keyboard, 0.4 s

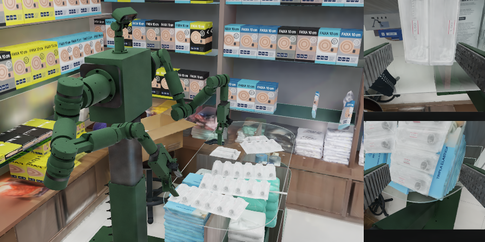R -14 761 1317, 40 85 35, -14 43 -89, 85. L 219 790 1843, 0 100 0, -41 0 -91, 79. Base. Camera 858, 0 34 94, 100 0 0

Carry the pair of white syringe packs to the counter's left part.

L> d17 f9 w2 x16
